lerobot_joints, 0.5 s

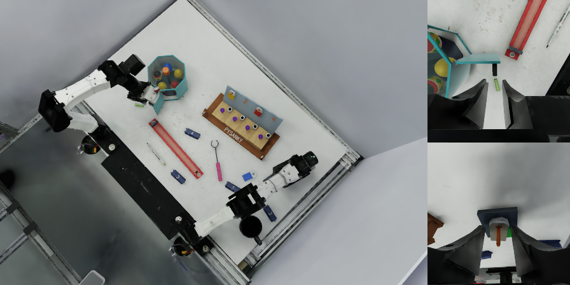R joints -12 141 124 -73 0 5, 437 -397 32, 1 1 -100, -30 -95 -1, 42. L joints -4 76 62 -61 32 61, 248 229 149, 17 -53 -83, -94 -34 3, 25. Camera 116 -321 1487, 15 16 -98, 72 -70 0
{"right_j1.pos": -12.4, "right_j2.pos": 141.3, "right_j3.pos": 124.0, "right_j4.pos": -72.9, "right_j5.pos": 0.2, "right_j6.pos": 5.5, "right_grip.pos": 47, "left_j1.pos": -3.6, "left_j2.pos": 76.4, "left_j3.pos": 61.9, "left_j4.pos": -61.4, "left_j5.pos": 32.1, "left_j6.pos": 61.3, "left_grip.pos": 28}

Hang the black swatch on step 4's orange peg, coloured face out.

{"right_j1.pos": -12.4, "right_j2.pos": 141.2, "right_j3.pos": 124.7, "right_j4.pos": -73.8, "right_j5.pos": 0.3, "right_j6.pos": 5.6, "right_grip.pos": 0, "left_j1.pos": -3.6, "left_j2.pos": 76.4, "left_j3.pos": 61.9, "left_j4.pos": -61.4, "left_j5.pos": 32.1, "left_j6.pos": 61.3, "left_grip.pos": 29}
